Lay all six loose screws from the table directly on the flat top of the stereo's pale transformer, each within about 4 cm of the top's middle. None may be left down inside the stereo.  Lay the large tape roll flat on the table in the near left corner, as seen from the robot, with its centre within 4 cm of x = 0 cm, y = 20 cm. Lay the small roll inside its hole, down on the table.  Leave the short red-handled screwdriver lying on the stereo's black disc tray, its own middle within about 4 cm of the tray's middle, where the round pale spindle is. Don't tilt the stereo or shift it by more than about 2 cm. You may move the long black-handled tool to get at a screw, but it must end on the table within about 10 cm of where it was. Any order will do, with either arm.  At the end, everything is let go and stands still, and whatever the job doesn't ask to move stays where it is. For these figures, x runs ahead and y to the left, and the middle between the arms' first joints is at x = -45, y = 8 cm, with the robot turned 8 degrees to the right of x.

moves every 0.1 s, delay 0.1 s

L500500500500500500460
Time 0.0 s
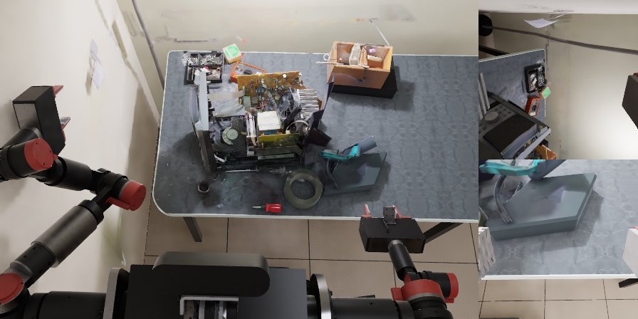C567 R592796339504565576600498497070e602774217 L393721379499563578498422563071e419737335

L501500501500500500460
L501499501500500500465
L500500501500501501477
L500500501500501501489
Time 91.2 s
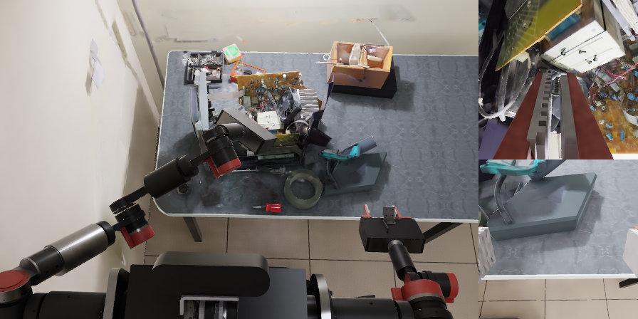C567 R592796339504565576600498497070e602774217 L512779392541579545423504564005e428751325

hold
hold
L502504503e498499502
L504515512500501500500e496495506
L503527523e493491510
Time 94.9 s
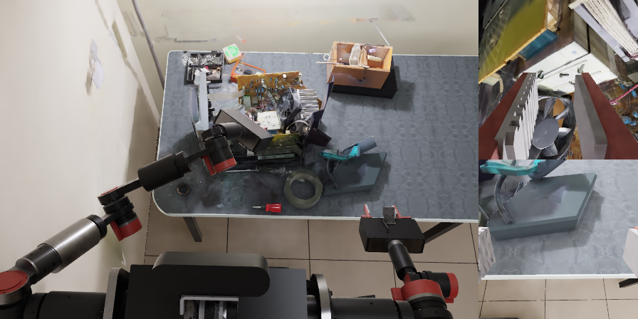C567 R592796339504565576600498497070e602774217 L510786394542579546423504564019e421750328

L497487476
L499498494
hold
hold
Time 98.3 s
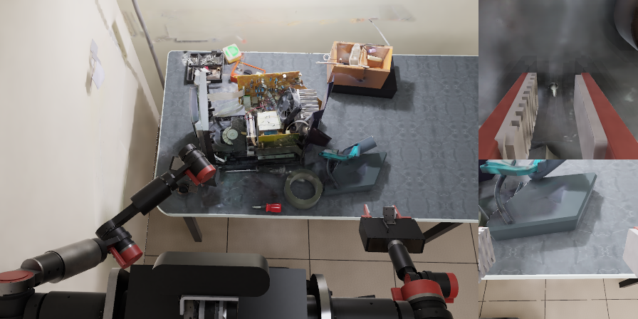C567 R592796339504565576600498497070e602774217 L461844374501600507402500522019e416769314

L500501500
L500502501
L501503501
L501503501
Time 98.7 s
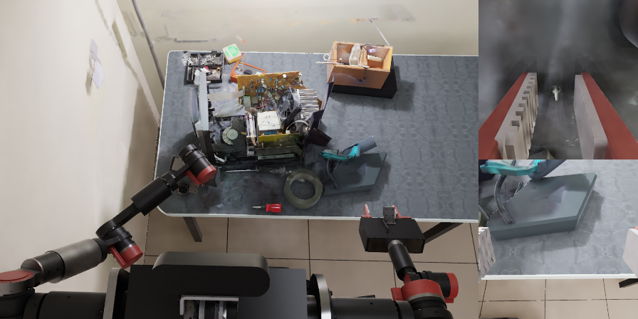C567 R592796339504565576600498497070e602774217 L461845374501600507402500522019e416769314

L501502502
L500502502
L500502502
L500500500
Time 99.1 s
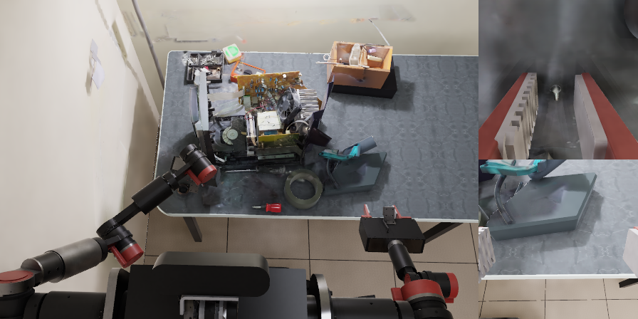C567 R592796339504565576600498497070e602774217 L462845374501600507403499523019e417768314

L500500500
hold
hold
L500501500
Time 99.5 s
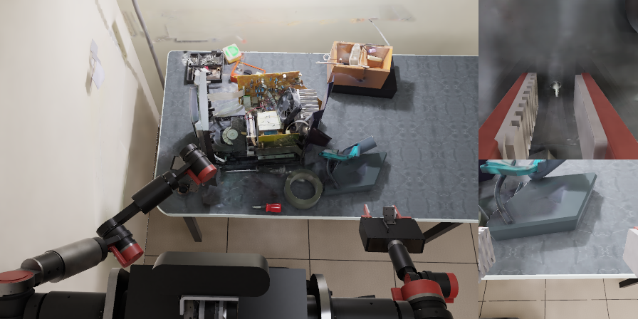C567 R592796339504565576600498497070e602774217 L462845375501600507403500522019e417768314

L500502500
L500501500500500500481
L500500500500500500481
L500501500500500500489
hold
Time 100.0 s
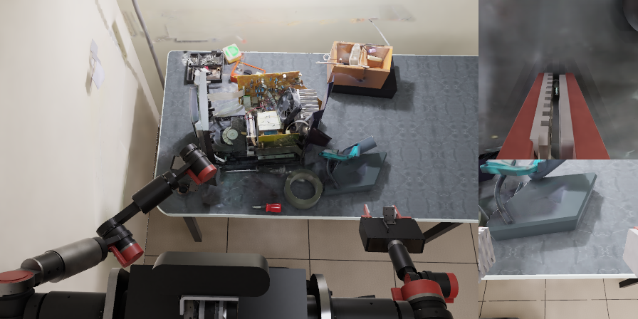C567 R592796339504565576600498497070e602774217 L461845375501600508403499522003e417768314

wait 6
L500496498500500500506
L500492496
L504489496
L508486497
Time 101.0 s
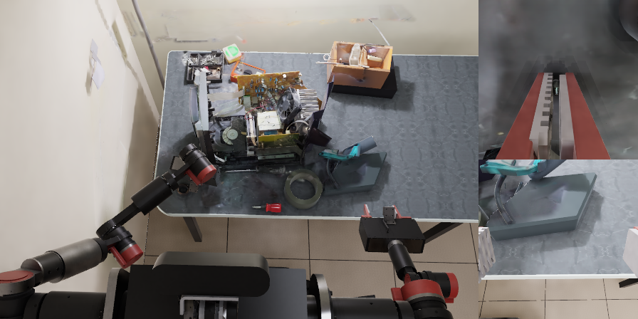C567 R592796339504565576600498497070e602774217 L462842373501600507402500522004e417769313

L520475498505504497500
L530465499509508495500
L534462499509508495500
L536461500509508495500
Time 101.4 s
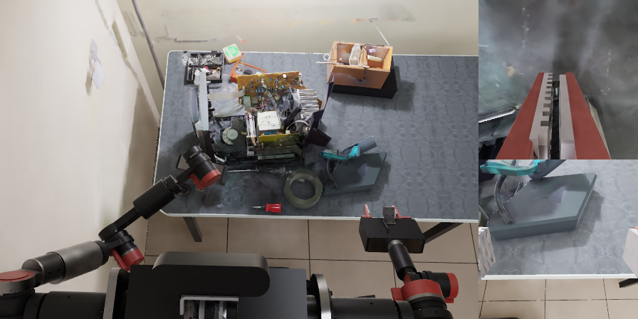C567 R592796339504565576600498497070e602774217 L475827373509598518405503532004e419769312

L538460500510509494500
L537460500510509494500
L536460501510508495500
L536461502510508495500
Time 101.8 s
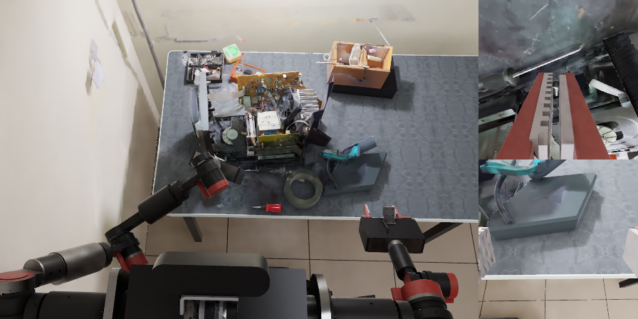C567 R592796339504565576600498497070e602774217 L490810373520593530410505544004e424768312

L533463506509508495500
L530466509508507495500
L528468513508507495500
L526470517508507495500
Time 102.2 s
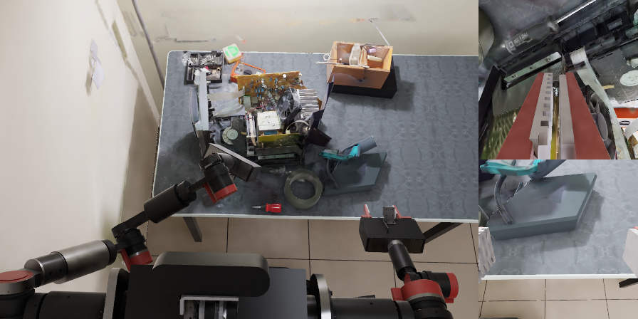C567 R592796339504565576600498497070e602774217 L502797376529588538415506553004e427764314

L523472524508507495500
L521474528508507496500
L521472535507506496500
L522470540507505496500e500465527
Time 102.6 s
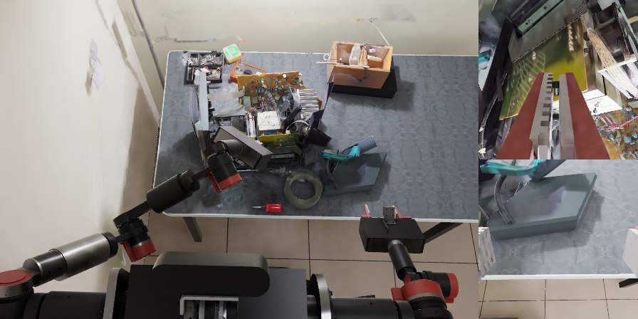C567 R592796339504565576600498497070e602774217 L511786388539581544422504562004e429757319

L513481524504502498500e497476520
L503494508
hold
hold
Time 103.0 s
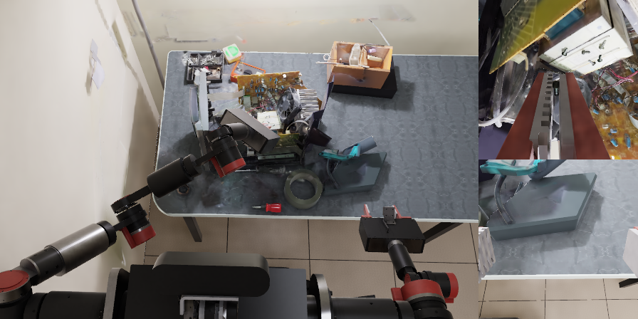C567 R592796339504565576600498497070e602774217 L515782394541579546423504563004e429750325

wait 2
L501507504e497499503
L502523516500501500500e493493508
L499534526e490489512
L494527524500499500500e491490510
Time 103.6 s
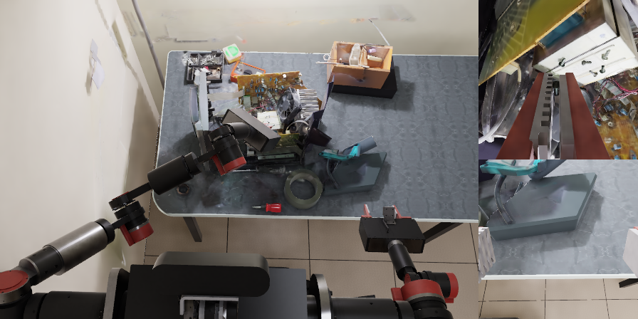C567 R592796339504565576600498497070e602774217 L515792401542579545423504564004e427748327

L496511512e495496505
L499502503
hold
hold
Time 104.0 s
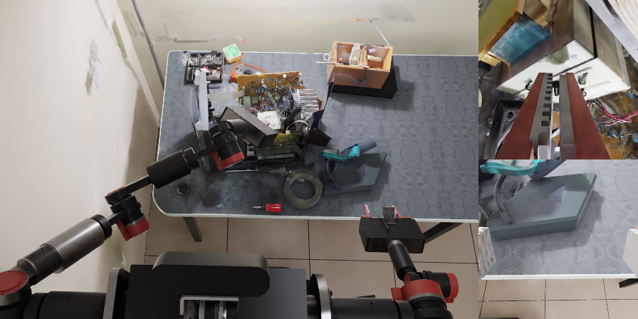C567 R592796339504565576600498497070e602774217 L514793403541579545423504564004e426746329

hold
L500501500
L500502500
L500502500
L500503500
L500503500
L500503500
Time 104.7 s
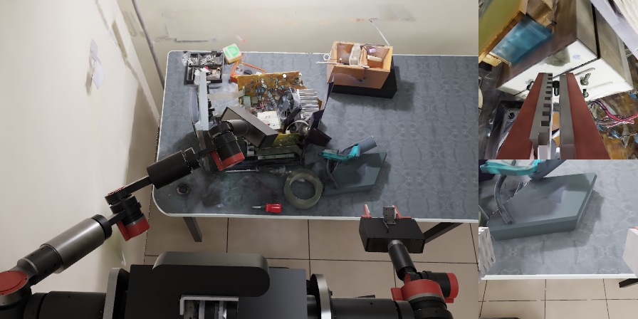C567 R592796339504565576600498497070e602774217 L515794403542579545423504564004e426746329

L500503500
L500503500
L500503500
L500503500
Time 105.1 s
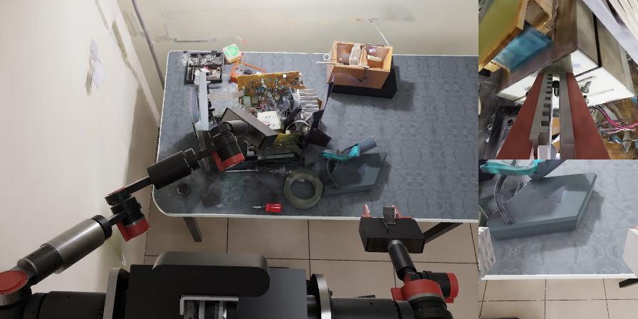C567 R592796339504565576600498497070e602774217 L515795403542579546423504564004e426747328

L500503500
L500503500
L500500500
L500500500
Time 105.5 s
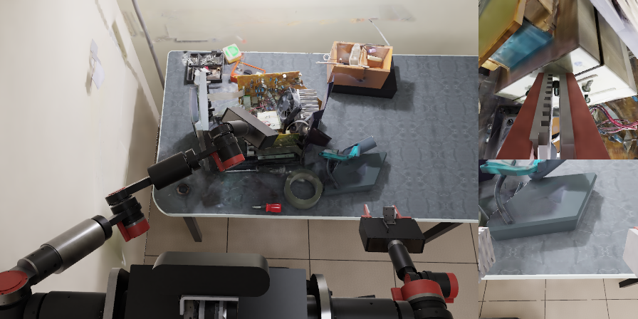C567 R592796339504565576600498497070e602774217 L515795403542578546423504564004e426747328

L499500499
hold
hold
L500500500500500500514
L500500500500500500506
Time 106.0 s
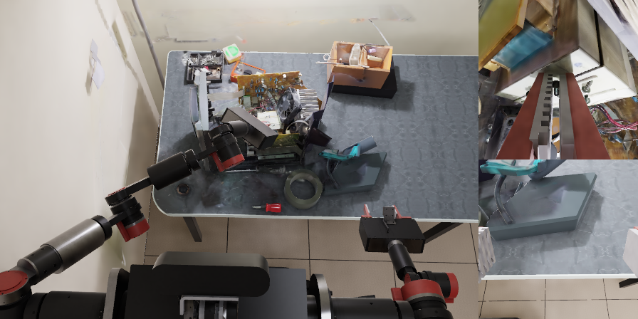C567 R592796339504565576600498497070e602774217 L515795403542578546423504564009e426747328

L499492497
L498485495
L500483493500500500540
L500483491500500500540
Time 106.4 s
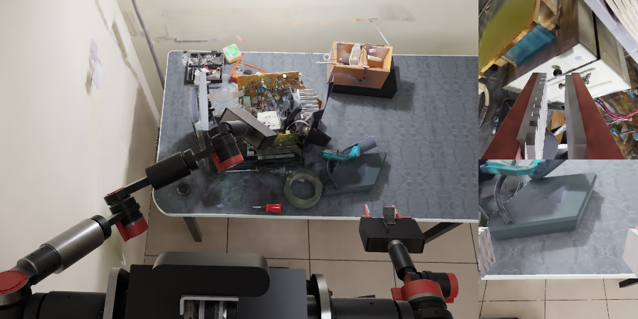C567 R592796339504565576600498497070e602774217 L514791401541579545423504563018e425748328

L498480481500500500534
L497477472500500500522e498514492
L495475463500500500510e501519487
L494473456
